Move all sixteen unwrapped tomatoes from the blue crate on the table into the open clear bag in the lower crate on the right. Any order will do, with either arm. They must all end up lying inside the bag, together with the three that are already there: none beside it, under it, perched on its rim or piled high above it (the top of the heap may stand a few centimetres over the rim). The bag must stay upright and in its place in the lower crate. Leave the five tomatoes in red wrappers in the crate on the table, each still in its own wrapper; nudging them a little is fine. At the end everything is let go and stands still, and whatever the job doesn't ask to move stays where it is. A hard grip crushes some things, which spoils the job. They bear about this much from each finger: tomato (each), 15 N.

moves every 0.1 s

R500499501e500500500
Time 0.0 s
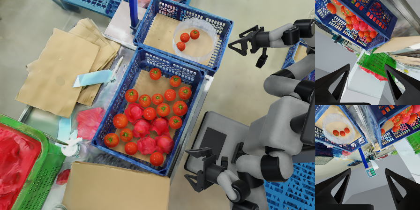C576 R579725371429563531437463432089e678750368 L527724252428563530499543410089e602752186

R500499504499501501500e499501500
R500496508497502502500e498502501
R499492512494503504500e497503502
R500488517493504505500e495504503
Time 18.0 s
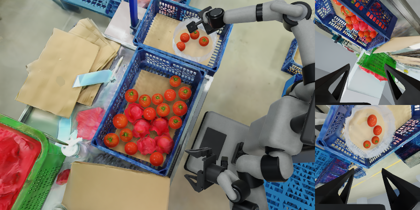C576 R565779422514596524455485588071e625693377 L527724252428563530499543410089e602752186

R471453451493480496500
R466463442493478496500
R466468441493477496500
R467472441493477495500
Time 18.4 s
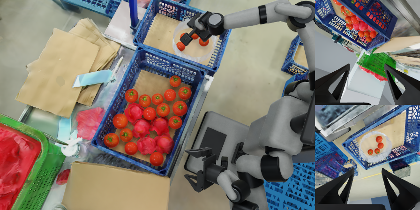C576 R551764400513598517430496571071e623684370 L527724252428563530499543410089e602752186

R468473441493478495500
R467475439493478496500
R464476437494478497500
R464488437495480497500
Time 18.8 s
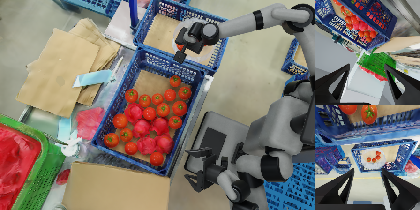C576 R537754376512598512412505547071e616681365 L527724252428563530499543410089e602752186

R464499437495481497500
R467520444496484497500
R471538450496487497500
R482554466497492497500
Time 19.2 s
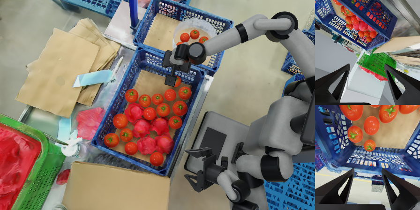C576 R524761355512599510404509528071e603685361 L527724252428563530499543410089e602752186

R490558479498495498500
R497546492
R502536500
R503519502
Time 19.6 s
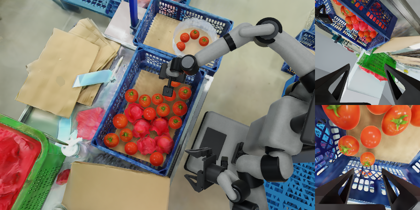C576 R522777351513599509403510524071e597693361 L527724252428563530499543410089e602752186

R502507502
R501502501
R501502501
R501502501
R501501501
hold
R501502501
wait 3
R502509501
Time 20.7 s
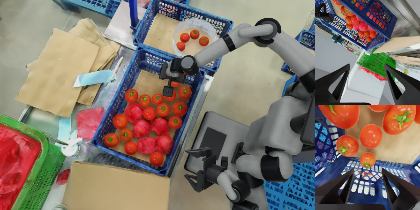C576 R522779351513599509404510525071e596694362 L527724252428563530499543410089e602752186

R503517502
R504523502499501500500
R505525502
R504523501
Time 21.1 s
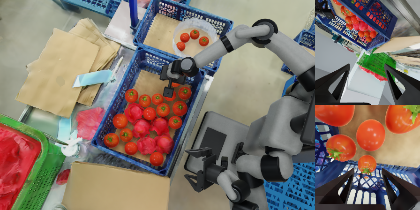C576 R523786353512599509404510525071e595698363 L527724252428563530499543410089e602752186

R504521502
R503518501
R503517501
R502511500
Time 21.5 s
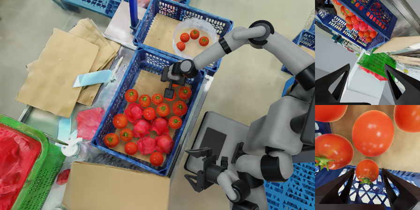C576 R524793353512599509404510525071e595701364 L527724252428563530499543410089e602752186

R501505500
hold
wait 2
R500500499500500500495
R500500499500500500495
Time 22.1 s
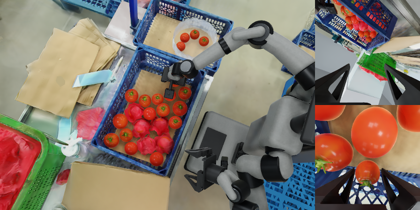C576 R524794353513599509404510526068e594701364 L527724252428563530499543410089e602752186

R500500500500500500495
R500500500500500500495
R500500500500500500495
R500500499500500500495
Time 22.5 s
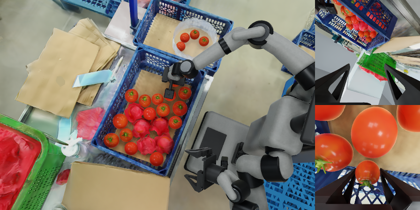C576 R524794353513599509404510526061e594701364 L527724252428563530499543410089e602752186

R500500500500500500495
R500500500500500500495
R500500499500500500495
R500500499500500500495
